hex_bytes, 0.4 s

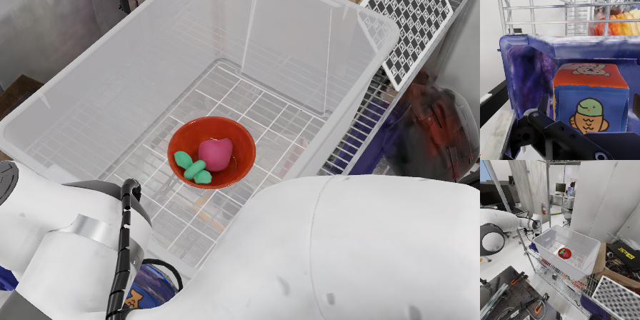R -174 762 235, 18 98 -6, -80 18 57, 88. Camera 840, 0 83 56, 100 0 0

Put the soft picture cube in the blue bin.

7C575C455800800800010
